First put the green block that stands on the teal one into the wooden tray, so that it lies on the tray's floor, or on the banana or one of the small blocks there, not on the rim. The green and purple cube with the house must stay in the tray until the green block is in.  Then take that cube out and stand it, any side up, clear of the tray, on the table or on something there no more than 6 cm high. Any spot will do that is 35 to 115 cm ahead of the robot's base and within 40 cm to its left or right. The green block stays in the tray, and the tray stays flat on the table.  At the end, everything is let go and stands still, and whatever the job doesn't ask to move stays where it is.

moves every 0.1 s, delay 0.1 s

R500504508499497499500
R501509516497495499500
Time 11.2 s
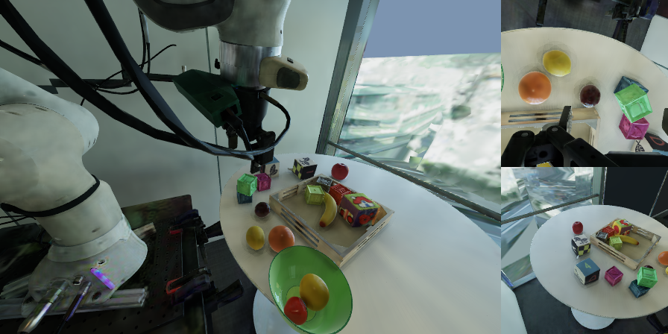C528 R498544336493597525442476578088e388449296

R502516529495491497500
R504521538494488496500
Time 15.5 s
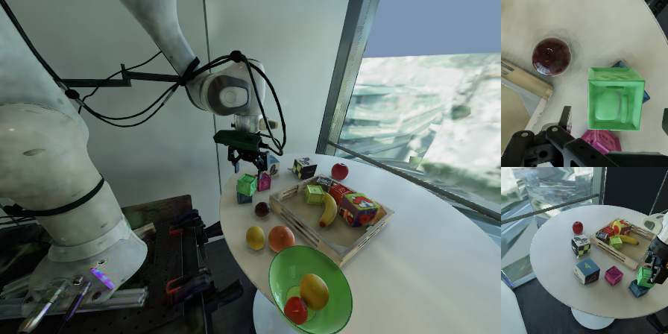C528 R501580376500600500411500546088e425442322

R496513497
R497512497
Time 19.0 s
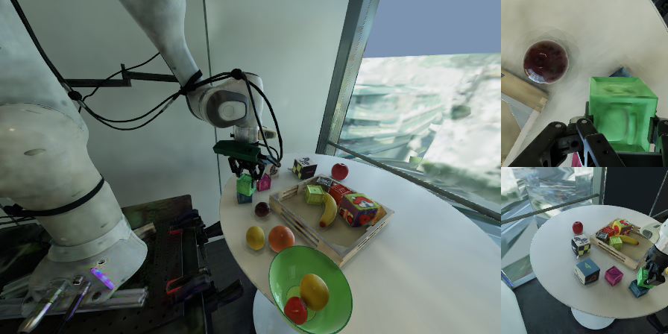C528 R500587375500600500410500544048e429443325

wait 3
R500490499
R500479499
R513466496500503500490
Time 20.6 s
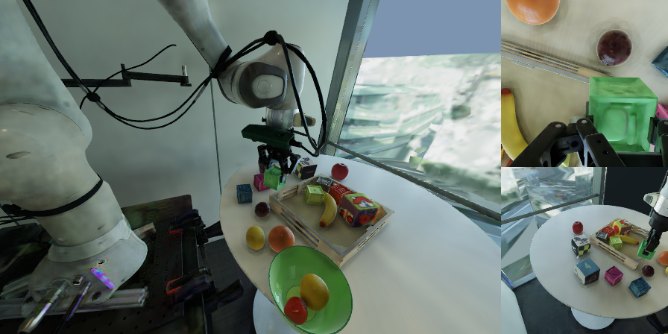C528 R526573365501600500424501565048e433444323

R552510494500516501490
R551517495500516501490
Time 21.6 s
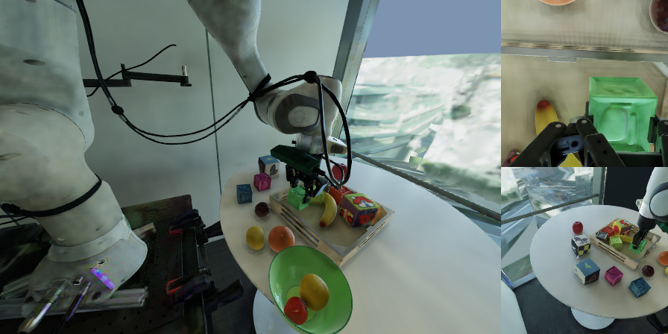C528 R544589359498600498442500582048e454453333

R511520508502502498490
R511518508502502498490
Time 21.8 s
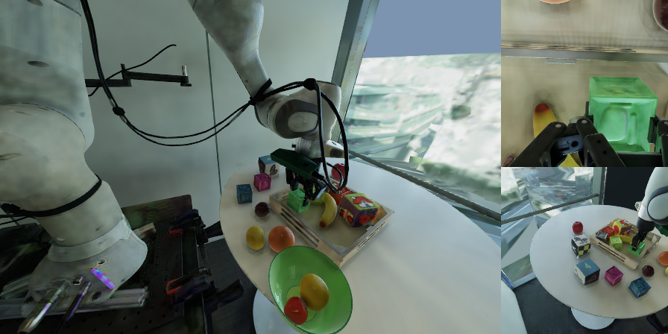C528 R545591359498600498443500582048e455454333

R511516508502502498490
R511515509502502497490
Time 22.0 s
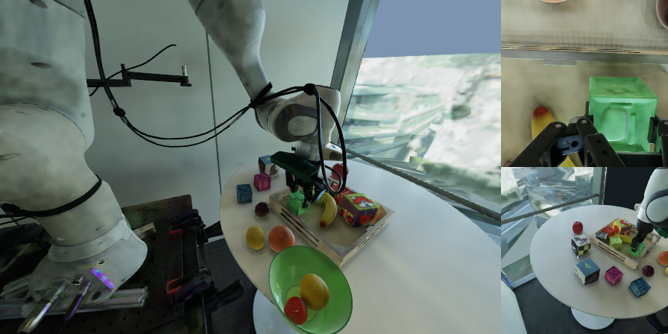C528 R545594359498600498443500582048e457455334

R511515509502501497490
R510515509502501498490
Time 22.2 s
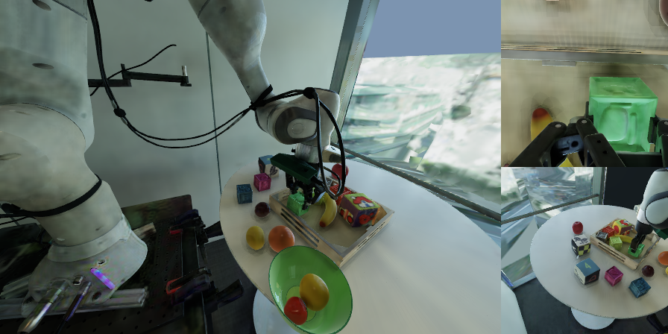C528 R545595359498600498443501582048e457455335

R509514508502501498490
R510511508502501498490
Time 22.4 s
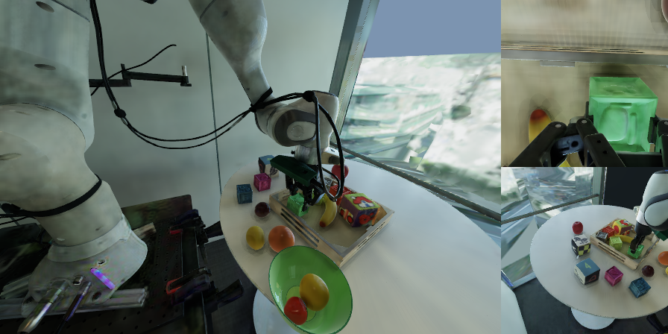C528 R545596359498600498443501582048e458456335

R510508508503501498490
R510506508503501498490
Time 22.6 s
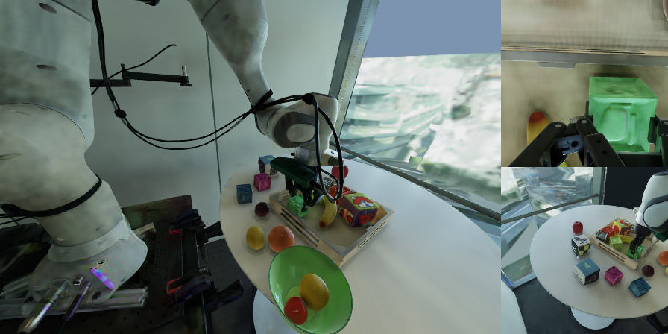C528 R545598359498600498443501582048e459457335

R510504508503501497490
R510504507502501497490
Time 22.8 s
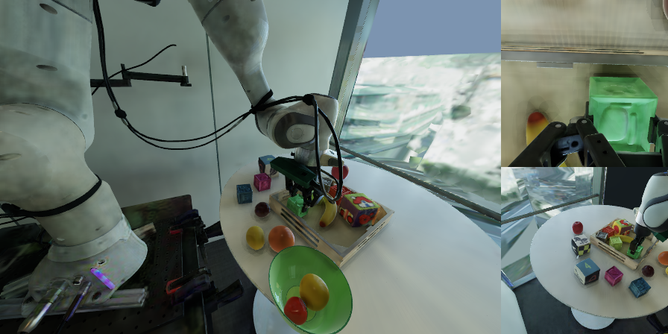C528 R545598359498600498444501583048e459457335

R509505507502501498490
R507505506
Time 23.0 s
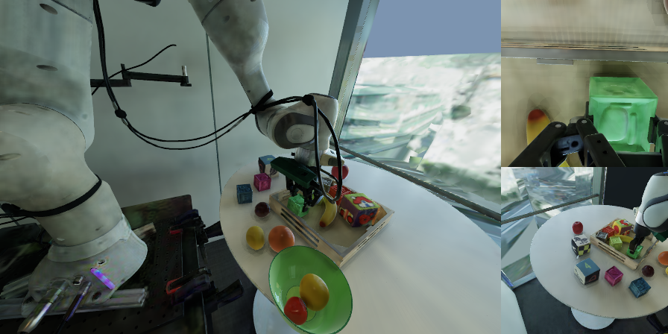C528 R546598360499600499444501583048e459457335

R506504504
R504502502
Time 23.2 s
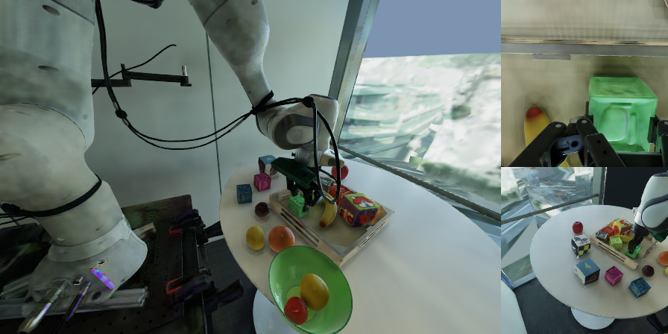C528 R547598361499600499445500583048e460457336

R502501500
hold
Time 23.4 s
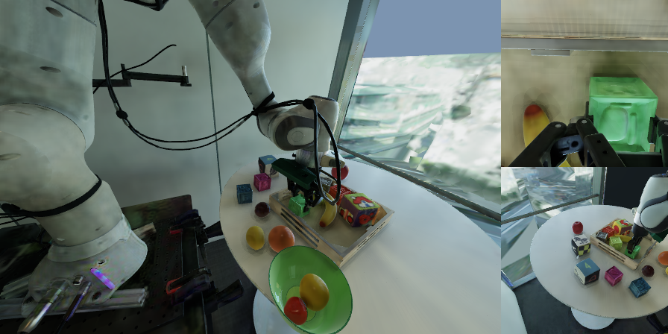C528 R547599361500600500445500583048e460458336

hold
hold
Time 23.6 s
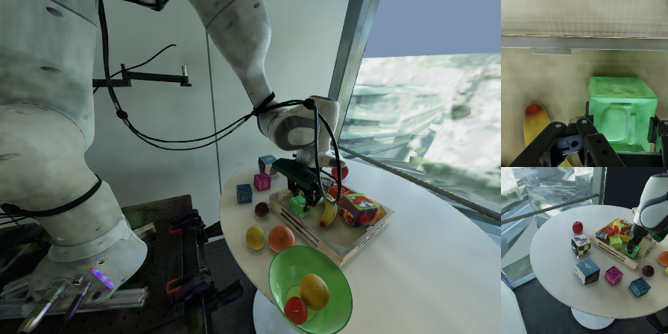C528 R548599361500600500444500583048e461458336

hold
hold
R499499500500500500522
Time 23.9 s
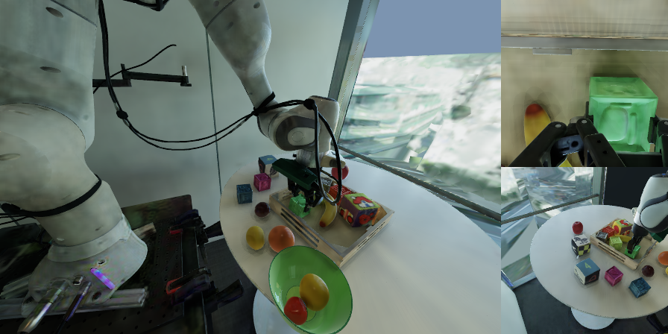C528 R548599361500600500444500583048e461458336

R499499500500500500522
R499499500500500500522
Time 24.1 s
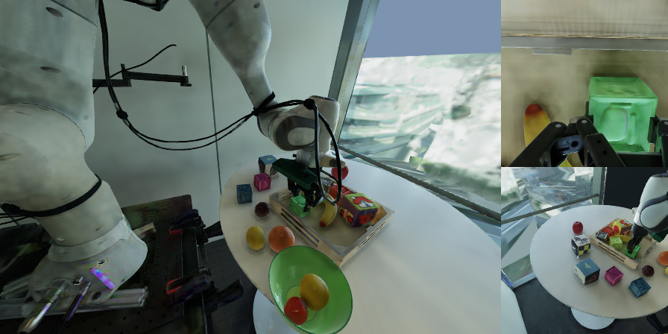C528 R548599361500600500444500583051e461458336

R499499500500500500515
R499499500500500500506
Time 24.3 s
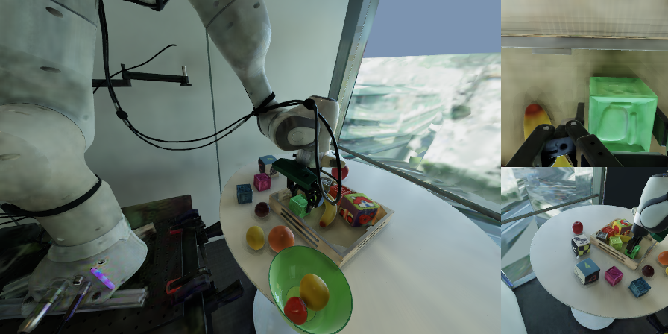C528 R548599361500600500444500583067e461458336

hold
hold
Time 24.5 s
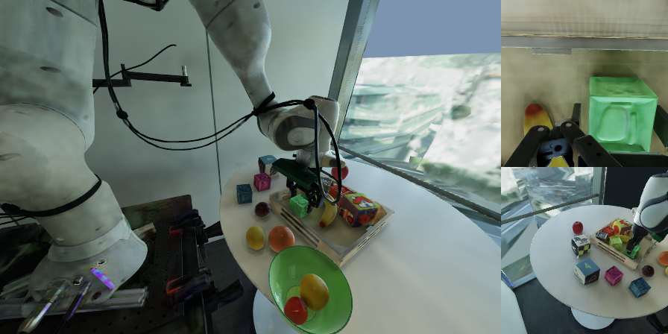C528 R548599361500600500444500583070e460458336

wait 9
R499490500
R499480500
R499463500500501500518
R497449499500503501518
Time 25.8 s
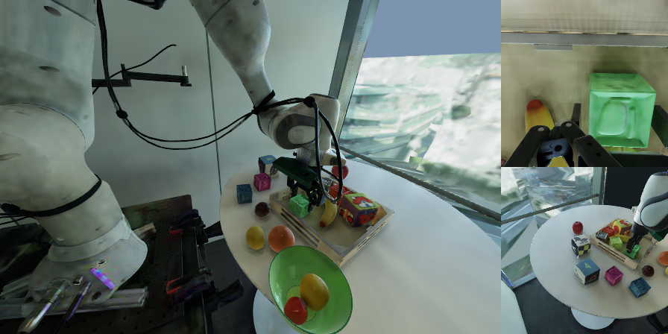C528 R548597362501600500444500583071e459457336

R501440496499507501515
R507435494498511501506
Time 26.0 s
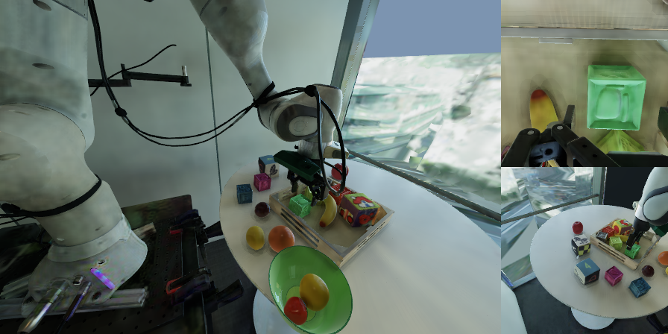C528 R549590363501600502445499584085e456455334

R520448491498513502500
R531462490497513502500
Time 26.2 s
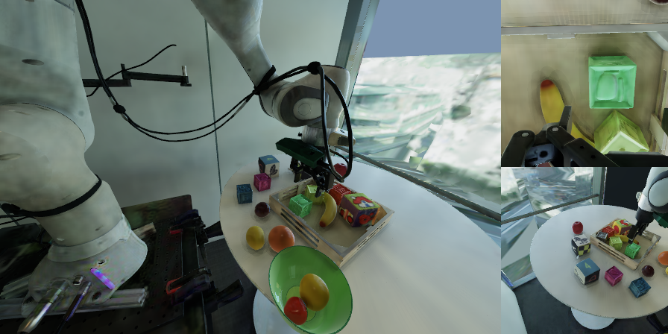C528 R551580362502600503449498586088e453452332

R533479490496511502500
R539493491496511502500
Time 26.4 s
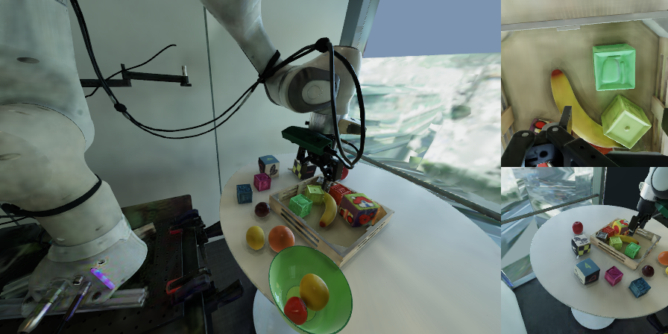C528 R555573361502600503454498589087e451451331

R545503492496512503500
R545508492497511503500
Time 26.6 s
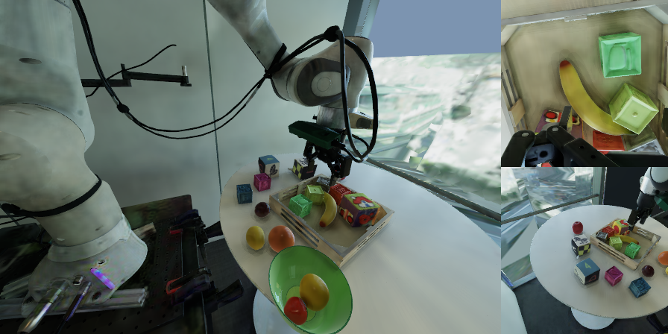C528 R559570360503600503458499591087e453452331

R549510492497512503500
R552510493497512503500
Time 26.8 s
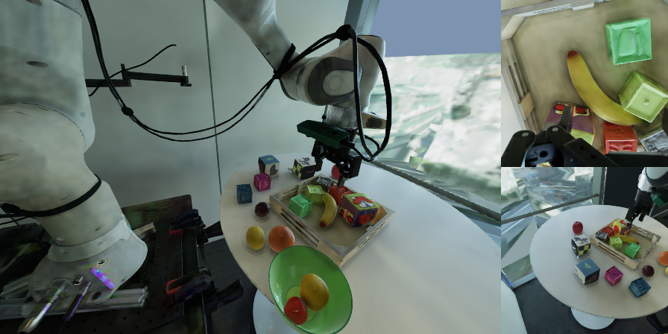C528 R565570359503600502462499593087e457455332

R549509494498512503500
R547508495498511503500
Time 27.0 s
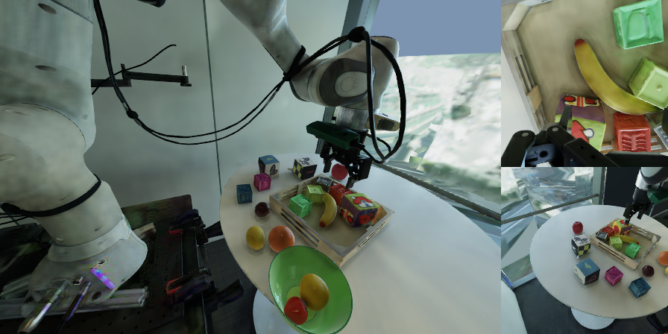C528 R572570358503600502467499594087e461458333

R542508496498510503500
R537508496498509503500
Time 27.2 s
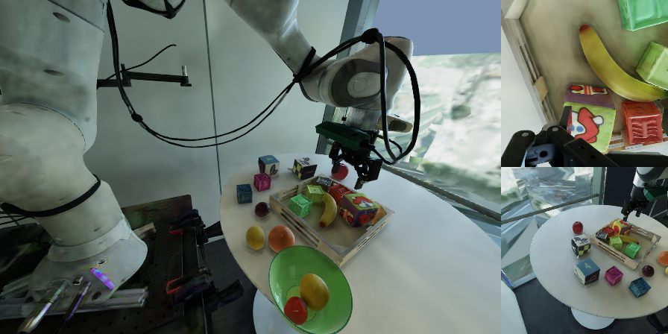C528 R578571357502600502471499596087e466461334

R532508497498508503500
R525508498498507503500
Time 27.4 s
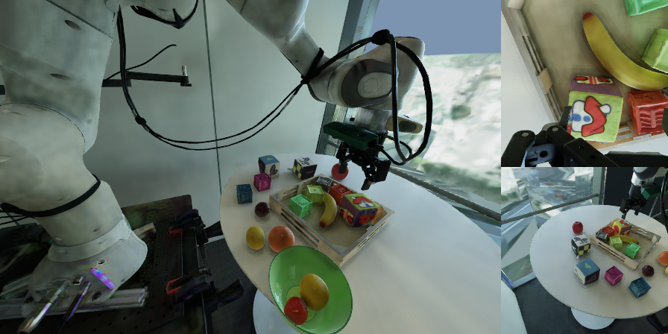C528 R582571357502600502474499597087e469464335

R521507498498506503500
R518507498498505503500
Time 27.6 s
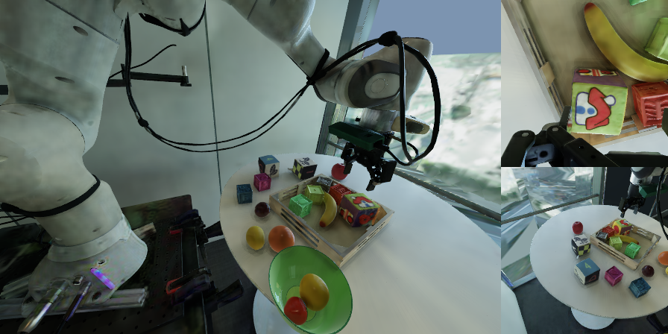C528 R586571357502600502476499597087e471467335

R516506498498505503500
R515506497498505502500
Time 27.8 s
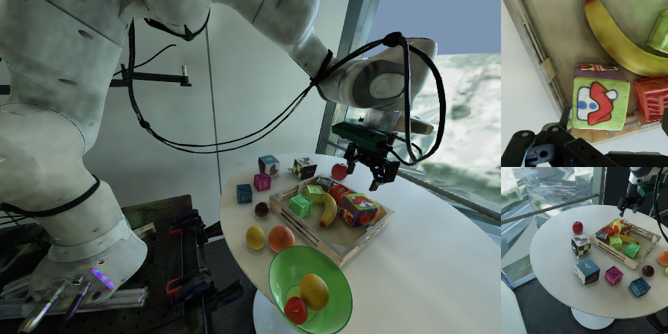C528 R588571357502600502478499597087e473468336

R514507497498505502500
R513507497498505502500
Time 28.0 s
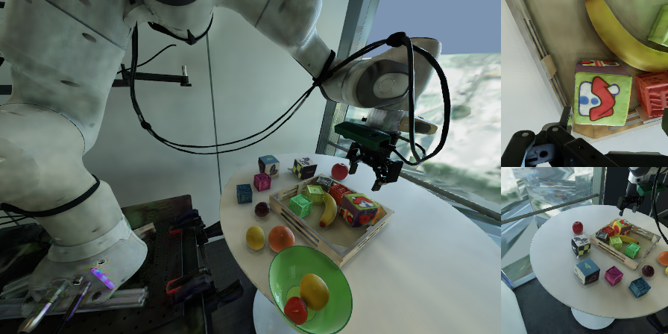C528 R589571357502600502479499598087e474470336

R510507498498505503500
R507507498498504503500
